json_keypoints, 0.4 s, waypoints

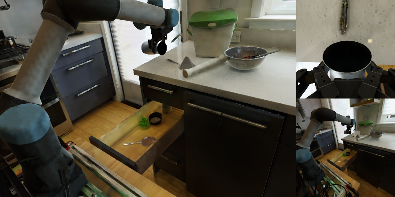R 836 200 78, 25 23 -94, -96 15 -22, 68. Camera -89 -564 438, 62 61 -50, 65 -75 -12
{"arm": {"points": [805.9, 172.1, 191.2, 878.8, 193.3, 88.4, 793.9, 206.2, 68.6]}}

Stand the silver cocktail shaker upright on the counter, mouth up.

{"arm": {"points": [785.1, 206.9, 226.3, 838.4, 197.9, 116.5, 791.8, 198.3, 104.4]}}
